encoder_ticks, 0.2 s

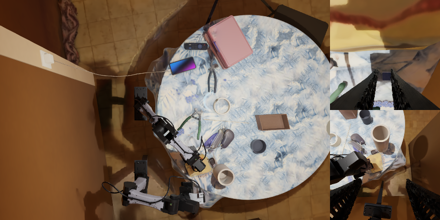R joints -8 76 93 -78 -7 -12, 291 -248 299, 49 5 -87, 9 -100 -1, 94. L joints -46 128 96 -57 -1 13, 297 -75 13, 2 -1 -100, -86 -51 -1, 29. Camera 96 213 1992, 3 -1 -100, 100 0 3
1951,2914,3107,1160,1968,1912,94,1521,3501,3142,1399,2042,2195,29

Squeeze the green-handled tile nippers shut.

1951,2914,3107,1160,1968,1912,94,1516,3489,3118,1397,2041,2196,37
